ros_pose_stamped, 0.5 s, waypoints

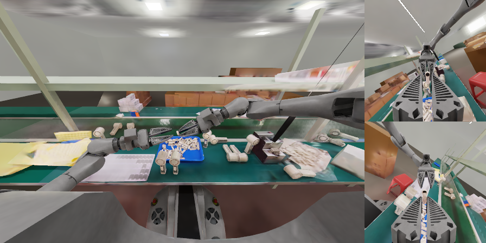R 230 34 255, -2 88 -48, 84 28 48, 14. L 208 91 271, 26 -96 6, -84 -26 -48, 28. Base. Camera -238 27 601, 87 0 -50, 0 -100 0
right_pose: {position: {x: 0.2296, y: 0.0337, z: 0.2549}, orientation: {x: -0.403, y: -0.759, z: -0.447, w: 0.250}}
right_gripper: {position: 0.0143}
left_pose: {position: {x: 0.2083, y: 0.0915, z: 0.2714}, orientation: {x: 0.424, y: -0.537, z: 0.671, w: 0.286}}
left_gripper: {position: 0.0285}
base: {forward: 0.0000, left: 0.0000, turn_left: 0.000}

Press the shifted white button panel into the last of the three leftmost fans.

right_pose: {position: {x: 0.2277, y: 0.0374, z: 0.2599}, orientation: {x: -0.403, y: -0.758, z: -0.448, w: 0.250}}
right_gripper: {position: 0.0000}
left_pose: {position: {x: 0.2081, y: 0.0857, z: 0.2711}, orientation: {x: 0.421, y: -0.538, z: 0.672, w: 0.286}}
left_gripper: {position: 0.0300}
base: {forward: -0.0002, left: -0.0001, turn_left: 0.000}
